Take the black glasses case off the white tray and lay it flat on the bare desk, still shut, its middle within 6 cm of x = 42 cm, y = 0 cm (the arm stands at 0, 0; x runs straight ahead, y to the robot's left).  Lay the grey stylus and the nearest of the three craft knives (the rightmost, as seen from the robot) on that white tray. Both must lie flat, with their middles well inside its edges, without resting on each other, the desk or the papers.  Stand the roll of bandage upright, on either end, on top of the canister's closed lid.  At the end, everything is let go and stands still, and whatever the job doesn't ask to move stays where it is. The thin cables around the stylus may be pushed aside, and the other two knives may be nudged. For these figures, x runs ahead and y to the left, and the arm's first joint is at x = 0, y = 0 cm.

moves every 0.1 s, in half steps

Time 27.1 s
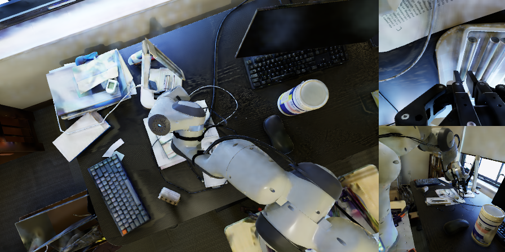C584 R479753308505587549400501509015e559640214

R497508503
R498508502
R498508502
R498508502
R498508502
R498508502
R498508502
R498508502
R498508500
R498508500
R498508500502500500486
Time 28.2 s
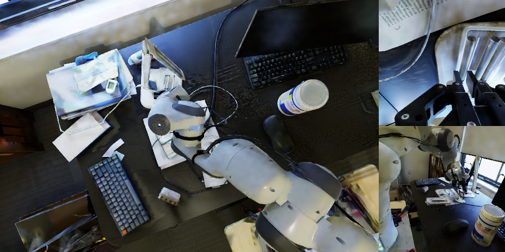C584 R479753308505587549400501509014e559640214

R498506500502500500486
R498506500502500502488
R498506500502500502491
R498506500502500502491
R498506500502500502491
R498500500
R498492498
R498486498
R498480498
R498464498
R498450498
R497432495
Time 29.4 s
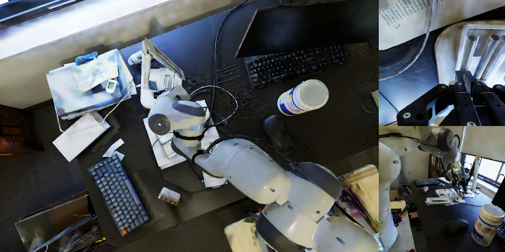C584 R479753309505587549400501509010e559640214

R498414491
R498406469500498500491
R501408445498496498491
R507416401499492496491
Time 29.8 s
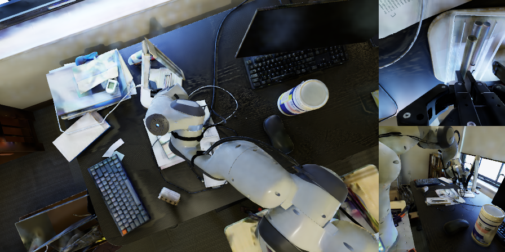C584 R476745307502587550400498508010e560635212

R510420365499488496491
R529428332499486496491
R551432317501484496491
R592444317502484498491
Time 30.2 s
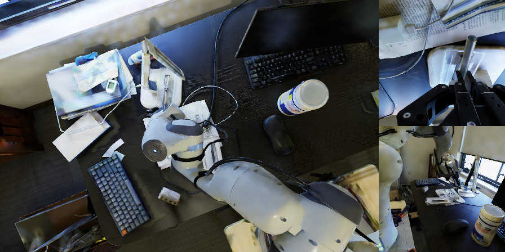C584 R474741286499587549400500499010e561622204

R623454324502484498491
R646466331500486498491
R658472333498486500491
R658474335498486502491
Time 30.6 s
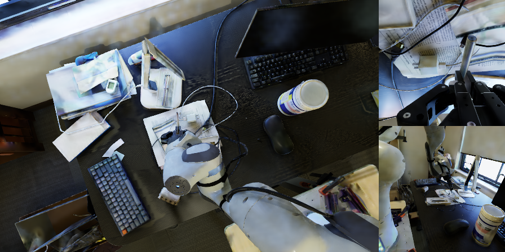C584 R489741264496586550401502490010e566607193

R654474334498486502491
R641474344497486503491
R629472354497488503491
R604482383499492504491
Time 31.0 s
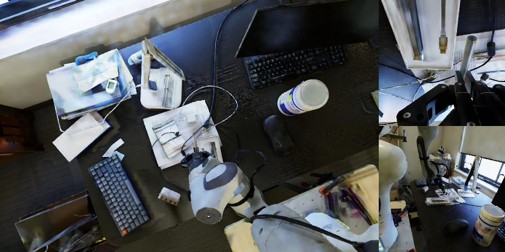C584 R506743243493587550402502482010e572598184

R583494409499494504491
R558508439499496506491
R539518461
R525514479
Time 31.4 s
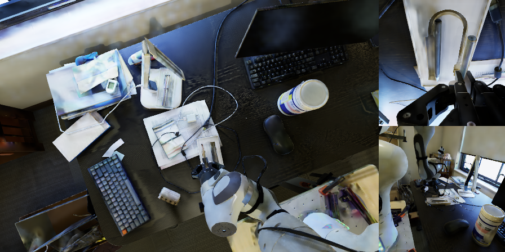C584 R514747235491587549402502480010e573596182

R515510487
R508506491
R501502494
R499500496
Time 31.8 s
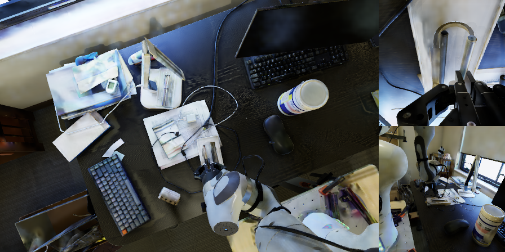C584 R516751234492587549402502480010e571598182

R497500497
R497502497
R495502497
R495502497
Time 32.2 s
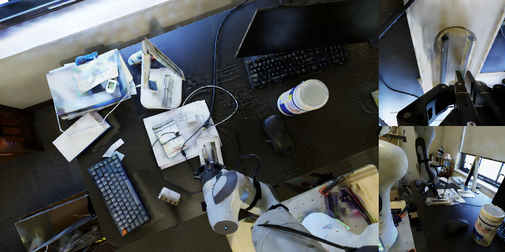C584 R516753234492587549402502480010e570599182

R495502495
R495502495
R497504495
R497504493
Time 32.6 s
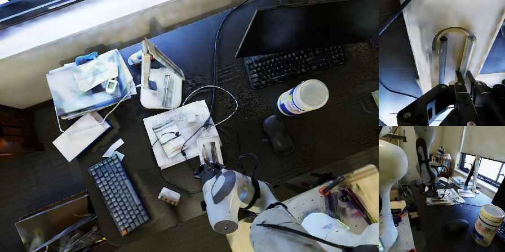C584 R515754234491587549402501480010e569600182

R499504494
R500504492
R500504492
R500504492
R500504492
R500504492
R500504492
R500504492
R500504492
R500504492
R500504492
R500504492
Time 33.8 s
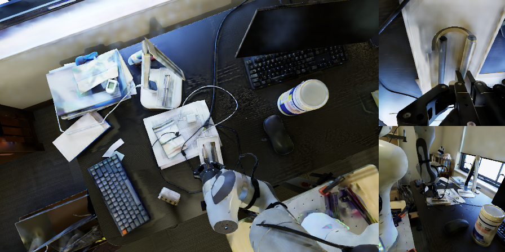C584 R515754234491587549402501480010e569600182

R500500492500500502514
R500498492500500502509
R500498492500500502509
R500494492
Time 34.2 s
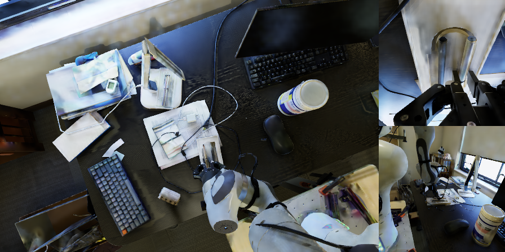C584 R515754235491587549402501480018e569600182

R502484490
R504474489
R504456489
R505438487
R496414481496494499500
R492396472493490496500
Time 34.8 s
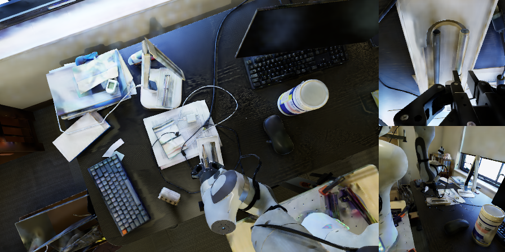C584 R513750234491587548402501480018e571598182

R484400460486480489500
R494418462486480489500
R496432460483476484500
R508448471486480487500
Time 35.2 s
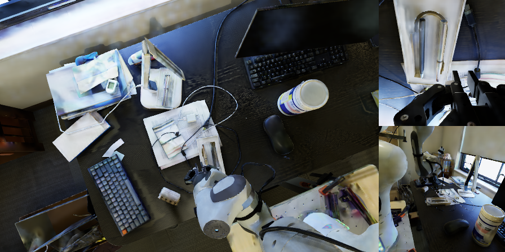C584 R506741230491591539405503470018e577593182

R496452462481474482500
R485452454476466477500
R469452442469458471500
R456452438468452469500
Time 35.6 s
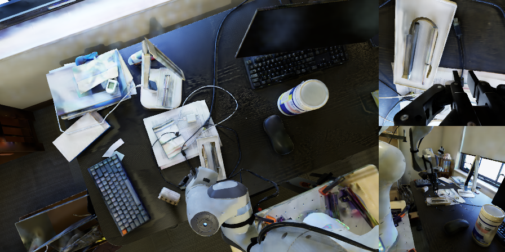C584 R501739223496597525411508455018e580592185

R444458435464448466540
R436468433462446465540
R429480432459444463540
R424492433457444462536
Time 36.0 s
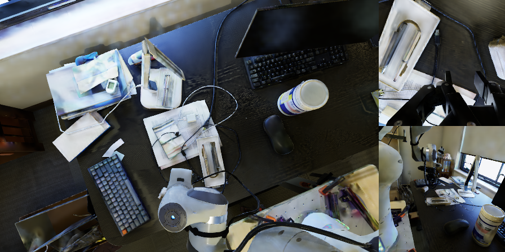C584 R492734212509599506428510431043e577596188

R420500434457444462527
R416502435455444464518
R421514440460450467509
R427524448463458470500
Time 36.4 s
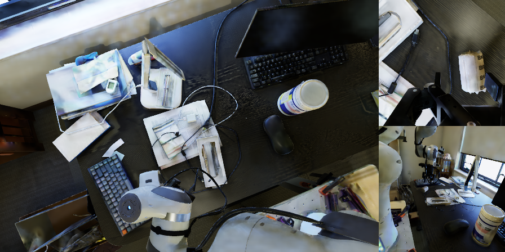C584 R481736202526596490451504413067e565608193

R448536465476472479500
R464544478486484487500
R482526488495492493500
R493502494499494494500
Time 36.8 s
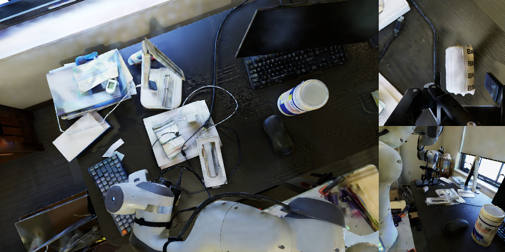C584 R476745199532593483458498409067e557621196

R498480498503496495500
R502470498503496495500
R505470497505496495500
R507472497503496495500
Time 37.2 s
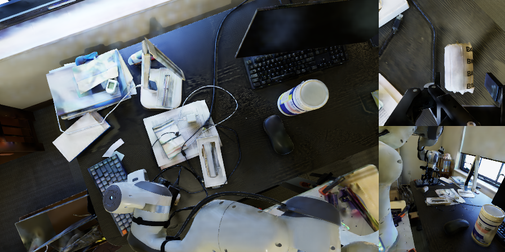C584 R475744198533593483458498409067e556622196

R507476497505496497500
R508482502
R509488506
R509492508
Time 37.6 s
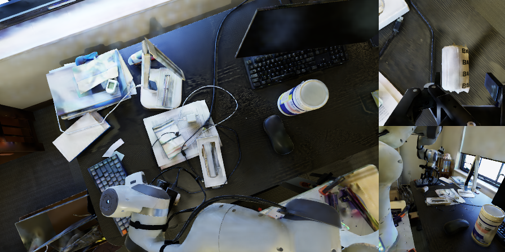C584 R474742198534593484460499409067e556622195

R509498508
R509500506
R509502504
R506502501
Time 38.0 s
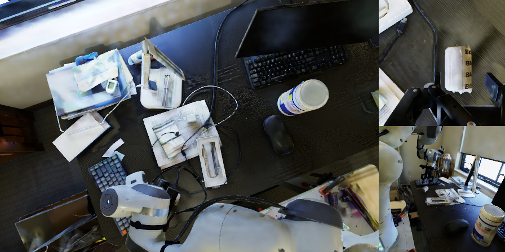C584 R475742199535592485460500408067e557621195

hold
hold
hold
R496502499
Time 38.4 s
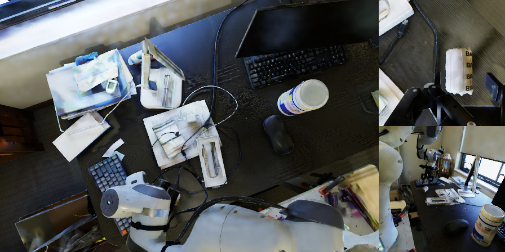C584 R476741198535592485460500408067e557621195

R496502499
R496504499
R496504499
R496502499
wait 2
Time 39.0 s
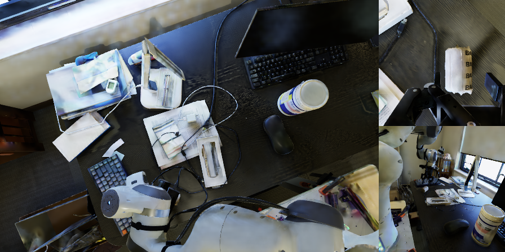C584 R476742198534593485460500408067e557620195

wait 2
R507520497
R513540495498496500500
R516556493
R514568493
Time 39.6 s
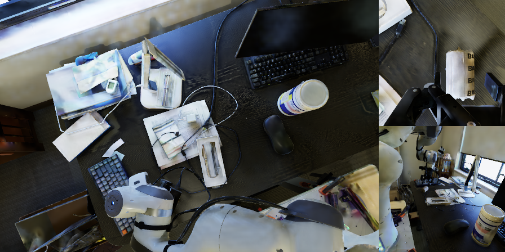C584 R478746198535593486460501408067e557621195

R507570495
R503570497
R497552497
R494534499
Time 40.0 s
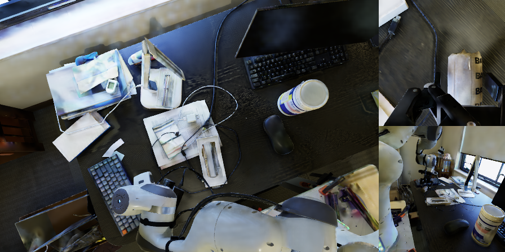C584 R479754197535593486461501408067e555624196

R492518500
R490510500
R490510500
R490510500
R490510500500498500460
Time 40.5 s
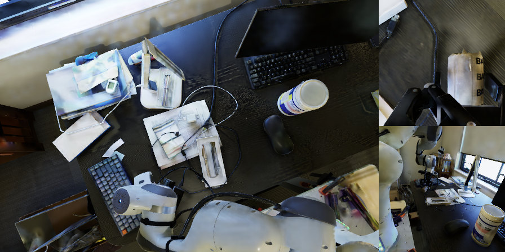C584 R479755197535593486461501408065e555625196

R490510500500500500460
R492508500498500500460
R496504501498500500460
R498502502498500500460
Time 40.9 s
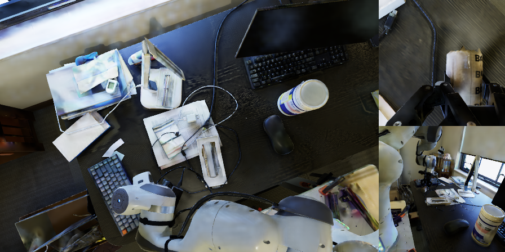C584 R478755197534593486461500408042e554626196

R502502500498500500460
R504480499498500500460
R504460499498500498460
R517430508502502498490
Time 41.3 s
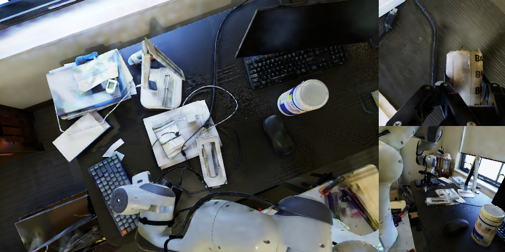C584 R477755198534593486461500408042e555625196

R530400514504504499490
R567384539519518498490
R606380559533534499490
R648384582549546498490
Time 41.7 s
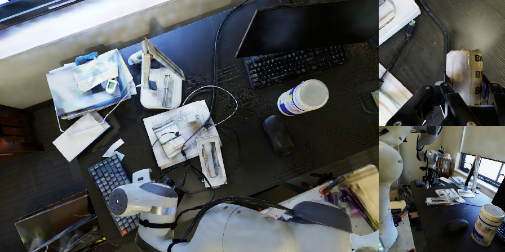C584 R481743205533594492453509412042e560616194

R672390594559554500490
R686394597563558503490
R692396596564558505490
R691396592566558508490
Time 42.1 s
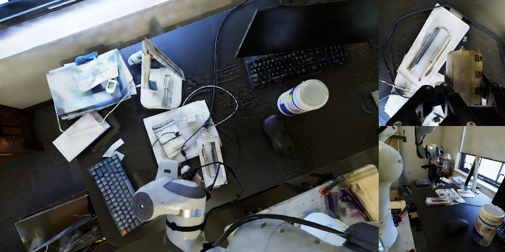C584 R502729223535593512432534435042e574598189

R688398587565558510490
R685400582565558510490
R681404581565558510490
R679406581563558509490
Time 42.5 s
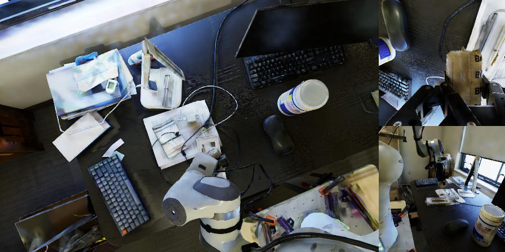C584 R525716241539586533417549472042e589587184

R679408581563558509490
R679406581564558507490
R679406583564558507490
R677408582562558507490
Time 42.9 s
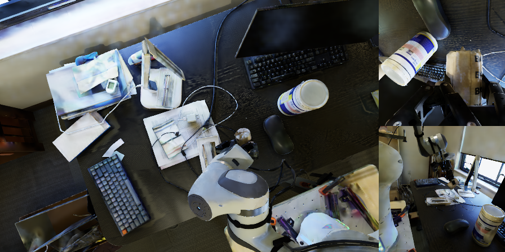C584 R548703257549573547414549514042e600582181

R676408584562558507490
R676416584564558507490
R674422586564556507490
R672438585562556505490
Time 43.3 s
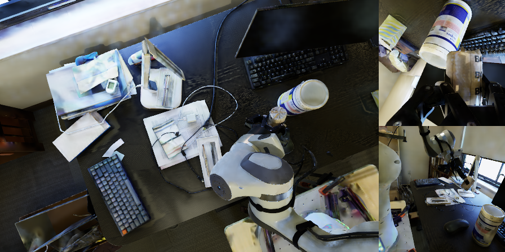C584 R572691274563558552423536553042e607580181

R671452583560554505490
R661470579558552504490
R653486577556550504490
R631506569549544502490
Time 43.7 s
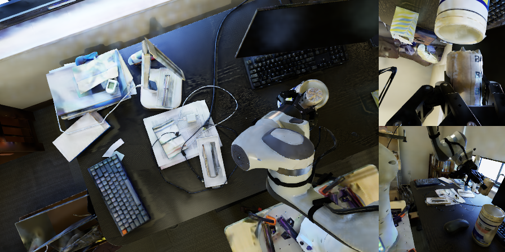C584 R595685288575545549440514579042e607581185

R608516562543538501490
R573532542529526500490
R550542527518516500490
R526540512508510500490
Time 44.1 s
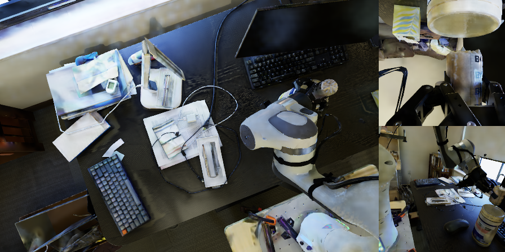C584 R606690295581538545451502587042e603584191

R516534503504504501490
R510526500
R509522498
R509520498
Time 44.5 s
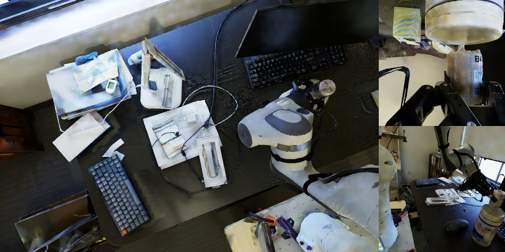C584 R607693296582536544452501588042e601586194

R509522498
R507522497
R507524497
R507524497
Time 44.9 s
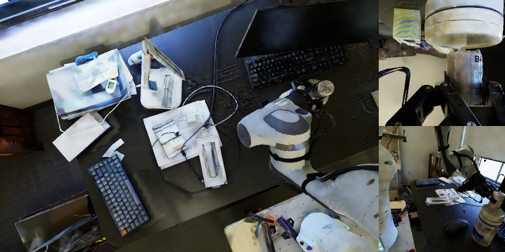C584 R607695296582536544452501588042e599586195

R509526498
R509526498
R509526498
R509520498
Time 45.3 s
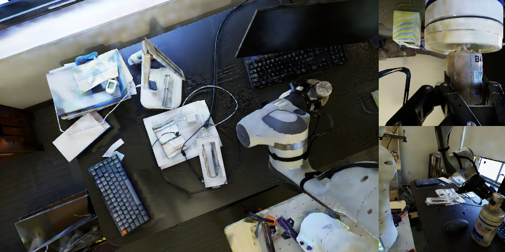C584 R607698296582536545452501588042e598587196

R509514498
R509510496
R509510496
R507508495
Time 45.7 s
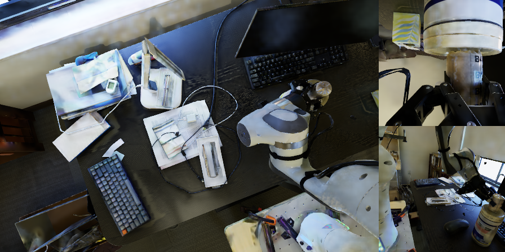C584 R607699297582537544452501588042e598587197

R506506493
R502504490
R500502490
R500500490
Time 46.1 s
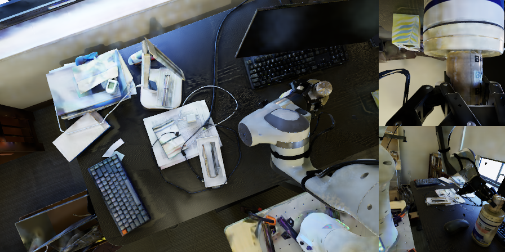C584 R608699297581537545452500588042e599587197

R500500490
R500500492
R502500492
R501498496
